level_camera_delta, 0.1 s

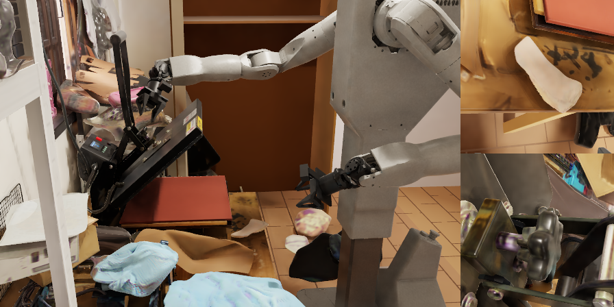R -299 445 1613, -12 62 -78, -76 -56 -32, 47. L 210 603 1267, -71 57 42, 7 -53 85, 55. Base. Camera 819, 0 34 94, 100 0 0

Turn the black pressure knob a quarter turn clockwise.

R498502498500501501499 L500500500500500500499 B500500500
